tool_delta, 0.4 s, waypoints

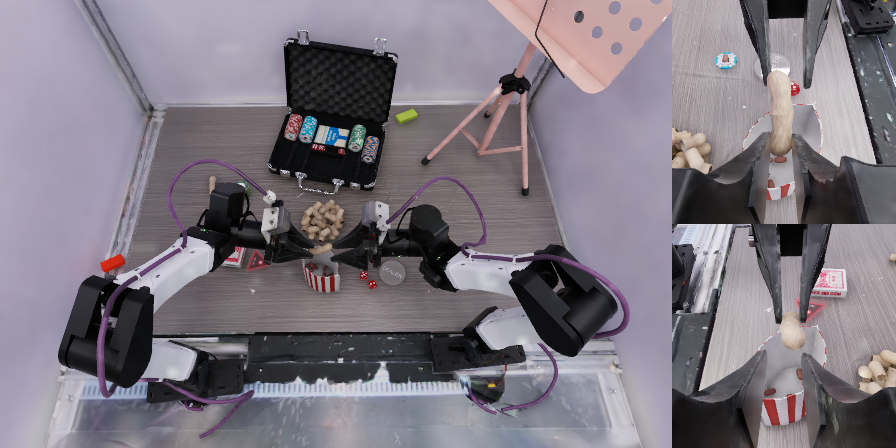R -1 792 362, -100 6 2, 2 4 100, 28. L -62 798 370, 98 22 -4, -3 -2 -100, 18. Camera 955, 0 88 47, 100 0 0

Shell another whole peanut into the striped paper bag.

R510505517499502497499 L499500500500500500497
